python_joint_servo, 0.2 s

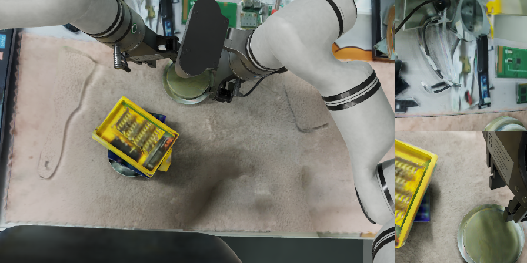R joints 44 106 -100 -81 -136 -100 139, 344 -147 43, 4 13 -99, 98 -19 1, 33. L joints -73 -102 141 52 86 54 -228, 368 -60 52, 2 -43 -90, 5 -90 43, 35. Camera 140 2 864, 14 -15 -98, 3 -99 15
right.servo_j([0.770, 1.856, -1.750, -1.408, -2.382, -1.737, 2.417])
right.gripper.move(0.033)
left.servo_j([-1.282, -1.783, 2.457, 0.916, 1.494, 0.934, -3.974])
left.gripper.move(0.035)

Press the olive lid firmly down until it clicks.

right.servo_j([0.853, 1.889, -1.765, -1.355, -2.402, -1.761, 2.476])
right.gripper.move(0.034)
left.servo_j([-1.230, -1.703, 2.456, 0.978, 1.487, 0.956, -3.947])
left.gripper.move(0.034)
